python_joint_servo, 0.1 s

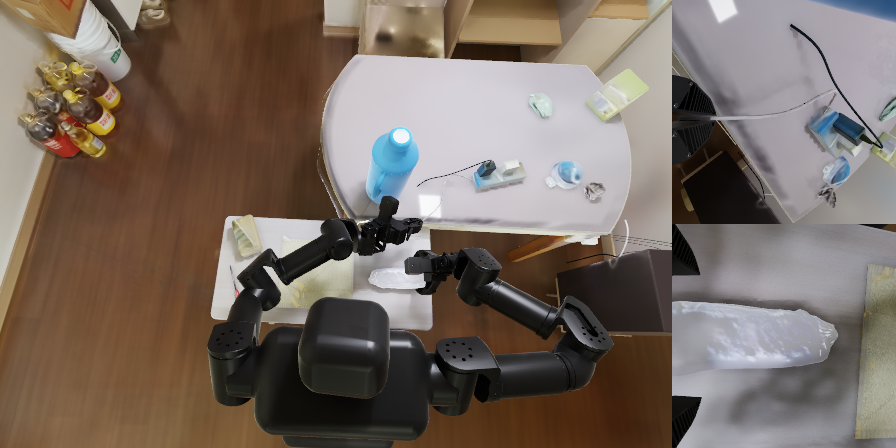R joints -47 -81 74 -135 -13 38 50, 287 -243 80, -2 31 -95, 100 7 0, 93. L joints -42 8 -60 -90 76 36 24, 450 -244 151, 39 -77 -50, -62 -62 47, 3. Camera 68 8 1298, 31 2 -95, 4 -100 -1
right.servo_j([-0.812, -1.420, 1.291, -2.349, -0.223, 0.666, 0.873])
right.gripper.move(0.093)
left.servo_j([-0.725, 0.139, -1.045, -1.565, 1.326, 0.626, 0.424])
left.gripper.move(0.003)

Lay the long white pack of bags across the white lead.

right.servo_j([-0.780, -1.346, 1.327, -2.275, -0.180, 0.650, 0.848])
left.gripper.move(0.000)
